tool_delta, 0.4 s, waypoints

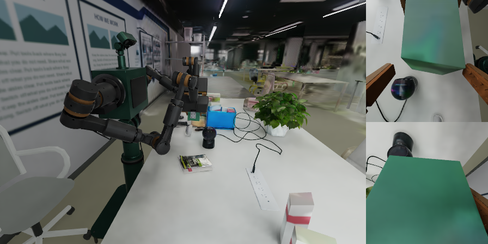R 61 296 942, 7 71 70, -99 -3 12, 67. L 72 251 1033, -5 82 -57, -100 0 9, 72. Camera 567, 0 34 94, 100 0 0

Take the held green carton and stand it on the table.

R500500491500500500493 L502500486501500499501
